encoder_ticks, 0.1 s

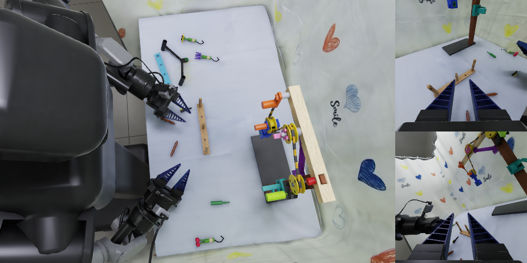R joints 23 -23 29 -86 13 -65 -45, 219 -64 174, 71 60 36, 70 -53 -49, 36. L joints 30 54 -32 -133 -40 11 29, 247 131 123, 73 -53 -42, -58 -82 2, 36. Camera 254 -169 970, 3 27 -96, 99 -12 0
2315,1790,2376,1066,2202,1313,1540,36,2387,2666,1687,536,1592,2171,2375,36

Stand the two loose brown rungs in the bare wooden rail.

2313,1760,2377,1097,2285,1323,1456,38,2459,2686,1681,533,1580,2190,2386,37
